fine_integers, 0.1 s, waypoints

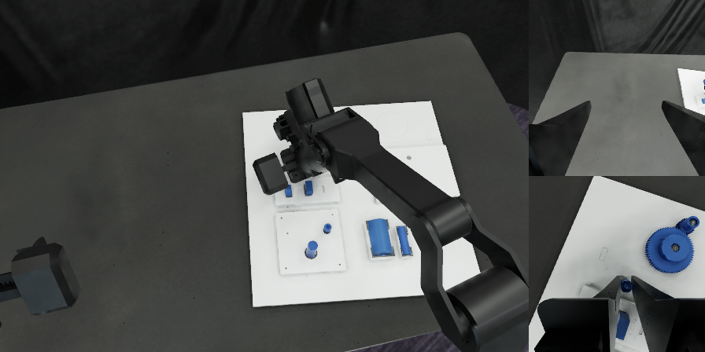R 516 -156 35, 42 8 -90, 18 -98 -1, 10. L 357 241 291, 77 -2 -64, -1 -100 2, 86. Camera 152 -6 749, 44 -10 -89, -25 -97 -1
51597,-15551,3546,-30101,-2671,-6746,1046,35683,24094,29107,28236,-57,13280,8600

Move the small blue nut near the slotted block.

51541,-15542,3363,-30111,-2678,-6766,513,35685,24082,29117,28235,-67,13282,8600
